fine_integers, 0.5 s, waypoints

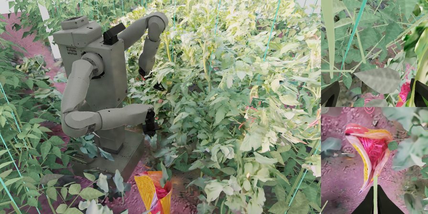R 440 -217 689, 2 8 -100, 83 55 6, 5. L 367 233 781, 78 -4 -62, 26 -89 38, 89. Camera 882 -1287 1715, -28 78 -56, 94 33 0
43987,-21653,68911,-14737,-27430,-1248,458,36661,23282,78136,25617,5942,12256,8930

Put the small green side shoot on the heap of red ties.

43971,-22412,55825,-17132,-25986,-3466,244,36662,23282,78136,25617,5942,12256,8930
